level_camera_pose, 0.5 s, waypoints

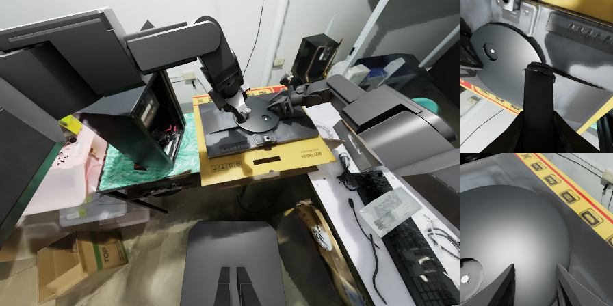R 180 450 492, -77 57 29, 34 -1 94, 42. L 18 343 366, 23 93 28, -83 34 -44, 28. Base. Camera 626, 0 87 49, 100 -1 0
R545612373423557529534499594042 L505586341523593528417534456028 B500500500

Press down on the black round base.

R546614372424559529535500594042 L531589351510579561404524485000
